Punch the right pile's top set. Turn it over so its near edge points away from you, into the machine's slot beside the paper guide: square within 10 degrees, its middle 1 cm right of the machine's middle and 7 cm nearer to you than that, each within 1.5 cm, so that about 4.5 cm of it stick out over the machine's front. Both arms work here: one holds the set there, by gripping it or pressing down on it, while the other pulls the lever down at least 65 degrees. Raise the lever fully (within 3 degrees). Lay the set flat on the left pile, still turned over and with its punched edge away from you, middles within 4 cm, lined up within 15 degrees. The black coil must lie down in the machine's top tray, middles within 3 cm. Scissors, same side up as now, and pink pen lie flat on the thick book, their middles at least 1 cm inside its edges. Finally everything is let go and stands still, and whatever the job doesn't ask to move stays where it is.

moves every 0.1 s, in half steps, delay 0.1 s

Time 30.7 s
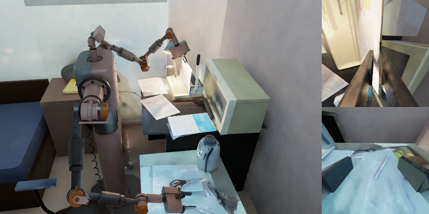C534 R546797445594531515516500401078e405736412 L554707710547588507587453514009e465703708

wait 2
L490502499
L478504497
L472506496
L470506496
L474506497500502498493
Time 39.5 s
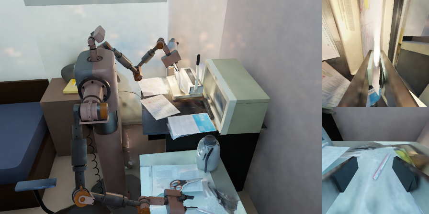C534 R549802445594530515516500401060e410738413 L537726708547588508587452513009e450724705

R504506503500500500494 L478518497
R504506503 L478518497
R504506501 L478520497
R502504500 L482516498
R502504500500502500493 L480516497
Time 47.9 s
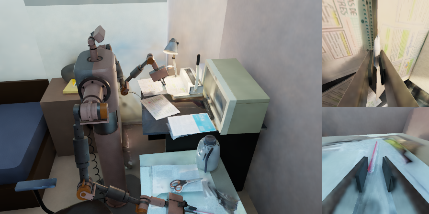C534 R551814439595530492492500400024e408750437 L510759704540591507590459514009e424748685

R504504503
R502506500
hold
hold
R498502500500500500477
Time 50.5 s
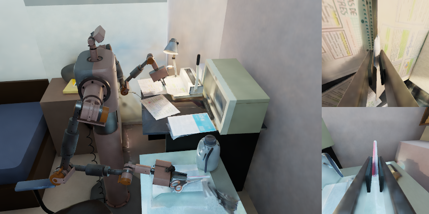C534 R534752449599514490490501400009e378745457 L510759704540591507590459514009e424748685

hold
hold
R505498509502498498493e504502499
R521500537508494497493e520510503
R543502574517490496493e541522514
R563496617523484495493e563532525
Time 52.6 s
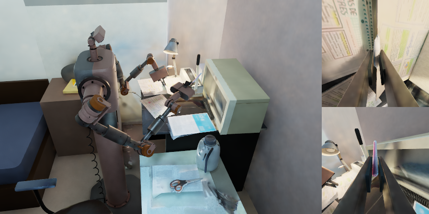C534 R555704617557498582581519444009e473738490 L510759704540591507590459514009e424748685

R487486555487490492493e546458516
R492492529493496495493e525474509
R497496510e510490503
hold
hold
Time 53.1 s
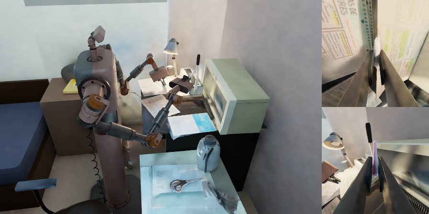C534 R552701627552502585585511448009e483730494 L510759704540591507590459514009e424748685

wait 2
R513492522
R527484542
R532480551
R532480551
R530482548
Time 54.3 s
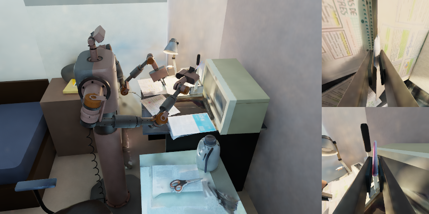C534 R565694648551502586585511449009e492710509 L510759704540591507590459514009e424748685

R481486510494494487493e494506503
R470474510494496481493e485516510
R466472512500496484493
R459472517495494479493
R455478518495494479493
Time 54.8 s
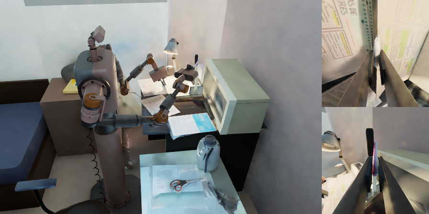C534 R560691649549500587587495452009e493708510 L510759704540591507590459514009e424748685

R453482518495494477493e487514506
R453488518493494477493e487514506
R453496518492494481493
R453502516490494481493
R453506516491492479493
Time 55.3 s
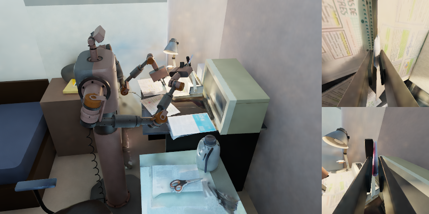C534 R549687654544496590586474457009e491710511 L510759704540591507590459514009e424748685

R453514516491492479493
R453520516489494478493e483520506
R456522514487494476493e481522508
R458528513489494480493
R457532506489494480493
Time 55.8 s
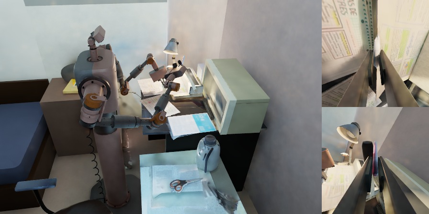C534 R538691657538497592581452465009e489713510 L510759704540591507590459514009e424748685

R455534502489492478493
R456534498489492478493
R456536496487492476493e492520485
R456538496487492476493e490522487
R460538497490492483493
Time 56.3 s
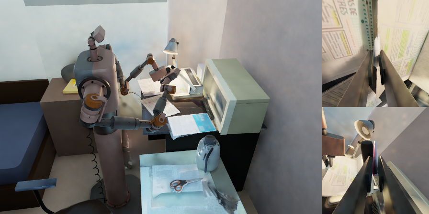C534 R527699658532500595569432477009e489716507 L510759704540591507590459514009e424748685

R476524497493496489493
R482520498493498489493e482522500
R480522499494498487493
R480522499495498493493
R482518500495500493493
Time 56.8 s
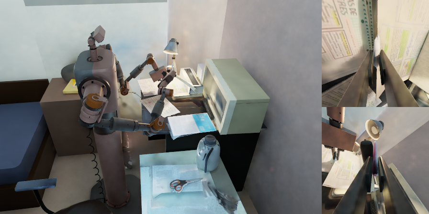C534 R521706657529502596561423484009e486720505 L510759704540591507590459514009e424748685

R488512498497500496493e477522503
R492510499499500496493
R492512499499500496493
R490512501497498494492
R490512501497498494493
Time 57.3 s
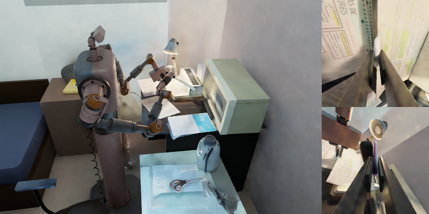C534 R518709657529503596557419486009e483724506 L510759704540591507590459514009e424748685

R490512499e475522505
R494506499e475520507
hold
hold
hold
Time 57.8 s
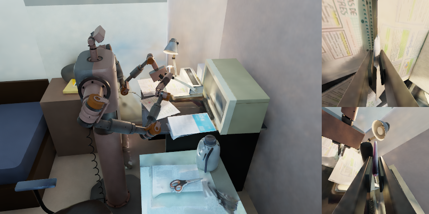C534 R516710657528504596554417487009e480726506 L510759704540591507590459514009e424748685

hold
R499502504
R501502506
R501500508
R499500510498502498492e484506514
R499500510e482508516
R499500510
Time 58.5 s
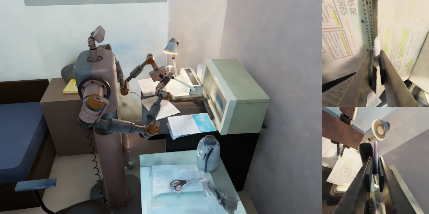C534 R517710658529504596554417487009e479726508 L510759704540591507590459514009e424748685

R500500500
R500500500
hold
R500500498
hold
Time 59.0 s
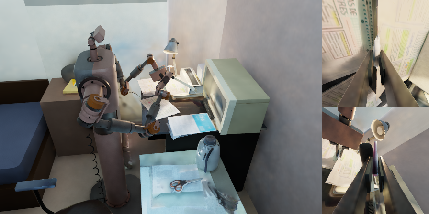C534 R517710659529504596554417487009e478727509 L510759704540591507590459514009e424748685

hold
R486520498495500489492
R474538497492500481492
R482528498493500489492
R484524500493500489492
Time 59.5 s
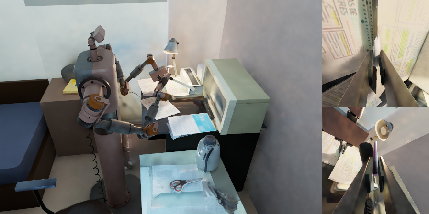C534 R514714659529505595547412490009e476729508 L510759704540591507590459514009e424748685

R484528500494500485492
R484528498494500487492
R488520498495500491493
R490516499497500494493
R492514499497500494493
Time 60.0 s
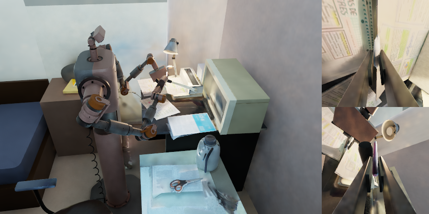C534 R511720658530507595538408495009e473732508 L510759704540591507590459514009e424748685

R494514501497500494493
R494514501497500494493
R492512499497500494493
R492514499497500494493
R494508501
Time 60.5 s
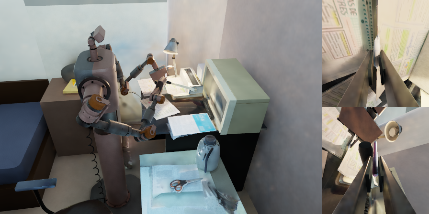C534 R509723658531508595532405497009e471733507 L510759704540591507590459514009e424748685

Re490506503
Re490506503
hold
hold
hold
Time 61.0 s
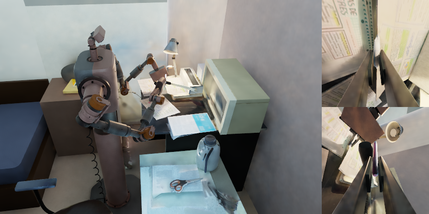C534 R509724658531508595530405498009e470734507 L510759704540591507590459514009e424748685

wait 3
R506486487505500509493
R514474472508498519493
R523454481511498526493
R533446494513500526492
R538442501515500526492
R540444503514500528492
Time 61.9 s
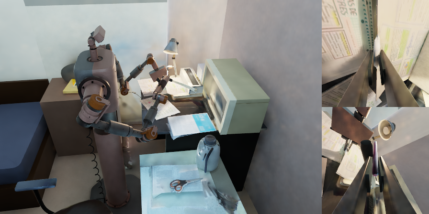C534 R513715655529506596549414490009e475731505 L510759704540591507590459514009e424748685

R542446504512502528492
R544448504512504528493
R546450504514506528493
R548452504514508528493
R550456507515508526493
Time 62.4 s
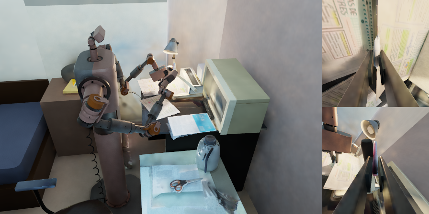C534 R525702656531501595570432478009e480725509 L510759704540591507590459514009e424748685

R550458507515510526493
R552462505513510524493
R554462505511510520492
R551464497511508522492
R546468490511506520492
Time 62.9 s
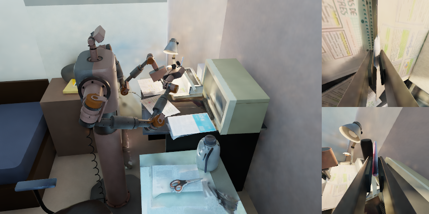C534 R538692657539498592582456464009e487716511 L510759704540591507590459514009e424748685

R546474486515506526492
R549480482513506524492
R551490483511506524492
R551498483511506526492
R551506481509508525492
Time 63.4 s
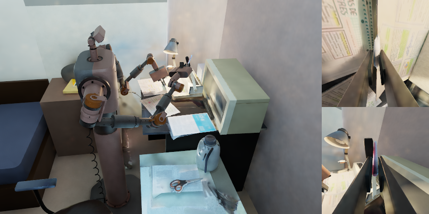C534 R551688653544497590588480456009e489712512 L510759704540591507590459514009e424748685

R549514480509508525492
R545522484507506523492
R543528484507506525492
R534524486507506521493
R526516489506506517493
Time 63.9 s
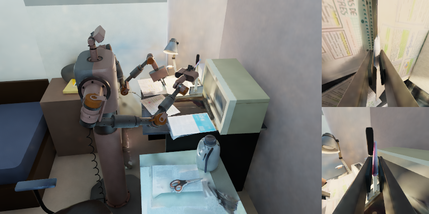C534 R563693648550502587586505450009e489712512 L510759704540591507590459514009e424748685

R503514478503504508493
R484512466
R485506478
R489504478
R485506476
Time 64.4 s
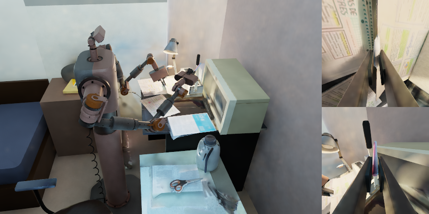C534 R562697644551503586585510449009e486717509 L510759704540591507590459514009e424748685

R485504476
R494504485
R493502489
R492502487
R494502487e502508482
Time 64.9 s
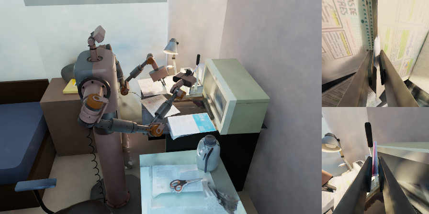C534 R559698640551503586585510449009e484722506 L510759704540591507590459514009e424748685

R494502487e504506482
R494504485
R494500487
R495502491
R499500496
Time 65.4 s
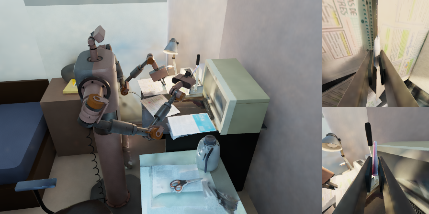C534 R557699636551503586585510449009e483725503 L510759704540591507590459514009e424748685

hold
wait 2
R495504491500502500492 L498490500
R488512482498504502492 L496478501
R487516480498506502492 L498472502
R487516480498506502493 L498472502
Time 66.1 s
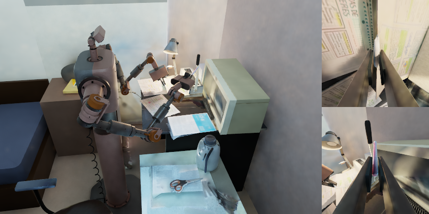C534 R556701634553504585584510447009e481728502 L510757704540592507591460514009e425748685

R489514480e492514485 L498474502e525494491
R489512480498504500493e499510480 L498474502e526494487
R489514480494506499493 L498472502
R489514480496506499493 L497472504
R487514478498504500493 L497472504
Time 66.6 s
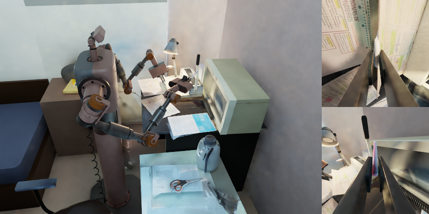C534 R553705628557507582581509443009e476733500 L509750704540592507591460514009e431746684

R489514480498504502493e496510481 L499474504
R488514482498504502493e501508480 L499474506500498498493e525492491
R487516480494504499493 L497474508e526492487
R487514478496506499493 L497474508498494500493
R487514480 L497472510500494500493
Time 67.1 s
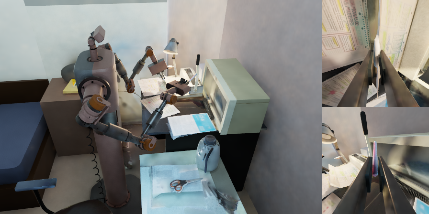C534 R549708624560510579579508439009e473736497 L508743706540591507590459515009e436743684

R488514482498504502493e498508482 L499474508
R489514480496506501493e503506480 L499476510500494498493
R489514478494504497493 L496476514500494498493e523490491
R489514480496504499493 L496474514500494498493e526488489
R489516478498506502493 L498474514500492498493
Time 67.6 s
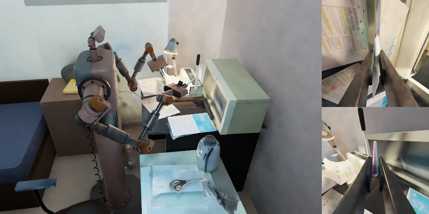C534 R546712618563512576576507436009e470740493 L507737709540591509589459518009e441740685

R489514480 L498478512
R486514482498504500493e499506480 L494482513500496500493
R487514480496506501493e501504480 L490484517
R489516478494504499493 L487484518e515490496
R489516478496504499493 L487486520500496500493e517490494
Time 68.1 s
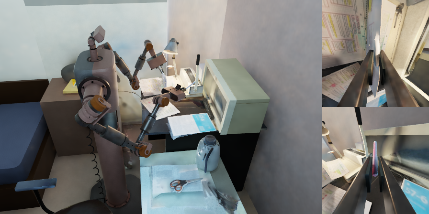C534 R543716613567515573573506432009e467742490 L505732712540591511588459522009e445738686

R489514480498506500493 L490488517
R486514482498506502493 L488492517
R487514480e498504482 L483496520
R487514480498504502493e505502476 L481498522
R489516480494506499493 L479500519e504498499
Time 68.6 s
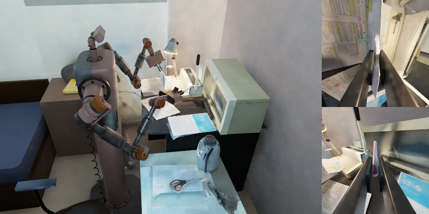C534 R540720608570518570570506429009e463745487 L502730717540591511588459524009e446736686

R488514482496504499493 L481500518500500502493e507496495
R486516482498504500493 L483508510497498504493
R489516480498504502493 L481514506497498506493
R489518478496504501493e494506485 L479518503
R489518478496506501493e496504483 L479518503499500506493
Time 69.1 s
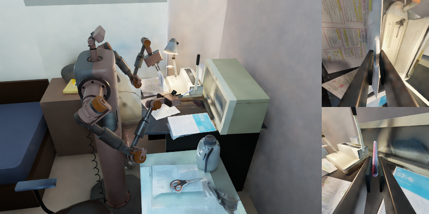C534 R537724603572520566567504426009e460748484 L497732720538592510589461524009e446737686

R488516482496506499493 L482516502499500506493e498506488
R488516484 L482518502499500506493e500506482
R490518483498504502493 L480520497
R490520481496506501493 L480520497497500504493
R490520481496506501493 L480520499497500506493
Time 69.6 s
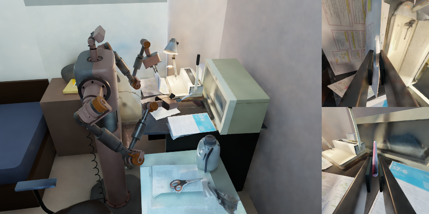C534 R535729598575522562563501422009e457749481 L491736720533594510591465525009e443739684

R490518483e496504485 L482518500499500506493
R490520485500504502493e498502484 L482520500499500506493
R492524483498506502493 L482520498497500506493e496508481
R494520483 L480520497497500506493e499506478
R492522485498504500493 L480522497497498506493
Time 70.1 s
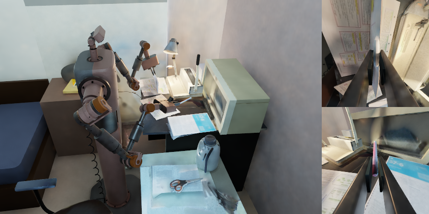C534 R532734593578525558560501420009e453751479 L487741720529595508592470525009e441741682

R492522485498506502493 L482518498499500504493
R492522487 L482518498499500506493
R494522487500504502493 L480518497499500508493
R494524487500506502493 L478520497499500506493e496506483
R494524485e491504489 L480520497497500506493e499506480
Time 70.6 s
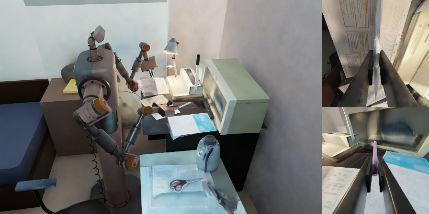C534 R531740589580526554556501417009e448753477 L482746719524597507594475525009e438743680

R494522487498504502493e496502487 L482520498497498506493
R496524487498504502493 L482518498499500506493
R496524487498504502493 L480518497499500508493
R496526487498506500493 L478520495497500508493
R496526487500506500493 L478520495497500506493e494506483
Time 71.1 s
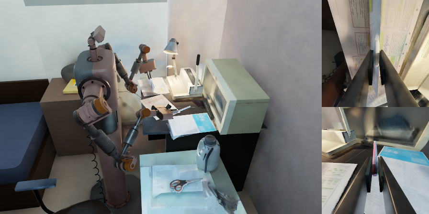C534 R529746586582528550552501415009e445754475 L477751719518598505595481526009e436745677

R495524489500504502493 L480518497499500506493e496504483
R496524487498504502493 L480516495499498506493
R496526487498504502493 L478516495497500508493
R496526487500504502493 L476516495497500508493
R496526487500504502493 L476516495499500506493
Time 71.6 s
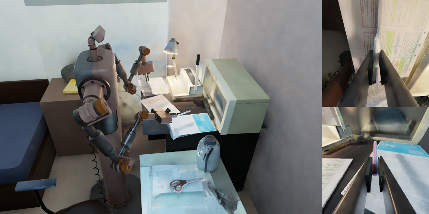C534 R528752583583530547548501413009e440755474 L471755717512599504596488526009e434746675

R495524489498504502493 L478514495499500506493
R497518494 L478514495497500506493e496504487
R498512498e509498493 L476514495497500508493e496504485
R500510500e511498493 L477514493499498508493
R500508500 L477516493499500508493
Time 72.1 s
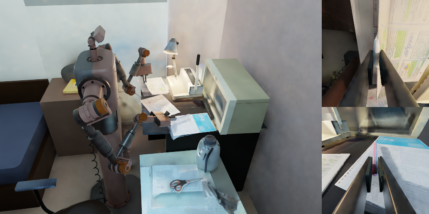C534 R527757581584531545547501412009e438756473 L466759716506600502596494526009e431748673

R500506498 L478514495
R500508500 L482516496499500504493
R500510500 L482520496499500506493
R502508500 L482522496497500506493e490506483
R500508500 L484522496497500504493e492504481
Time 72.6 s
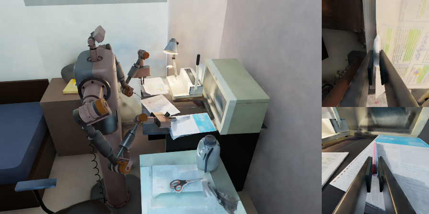C534 R528759581584531544547501411009e438756472 L460764715501600501597499526009e427750671

R500508500 L487520494499498504493
R500504500 L492512497
L496504499
R500502500500500500523
R500502500500500500523
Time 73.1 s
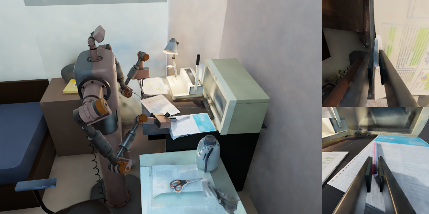C534 R528760581584530545547501412014e438756472 L458767714498600500597501526009e425751668

R500502500500500500510
hold
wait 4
R498492498500500500505
R496484497500500500505
R496484497
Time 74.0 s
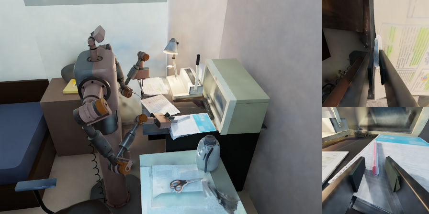C534 R527760581584531545547501412034e438756472 L458767714498600500597501526009e425751668

R496482499
R496484499
R496486497
R498488498
R498490500500500500505
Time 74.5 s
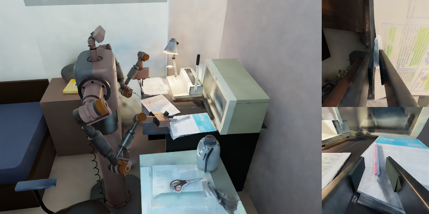C534 R526757580584531545547501412035e438756472 L458767714498600500597501526009e425751668

R498490500500500500505
R496490499
R498490500
R498490500e513498496 Le509498493
R498492500e513498496 Le511498493
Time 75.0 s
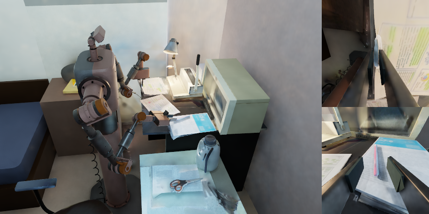C534 R525754580584531544547501412040e438756472 L458767714498600500597502526009e425751668

R498492500
R498494500
R498494500
R498494500
R498494500
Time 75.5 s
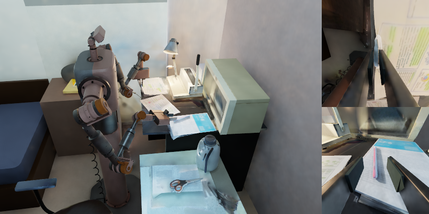C534 R525753580584531544546501411040e440755471 L458767714498600500596502526009e426751667

R500494500
R500494500
R498494500
R498494500
R498494500
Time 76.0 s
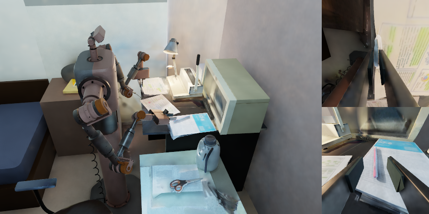C534 R525752579584531544547501412040e440755471 L458767714498600500596502526009e426751667

R498492500
R500494500
hold
hold
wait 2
L500500500500500500518
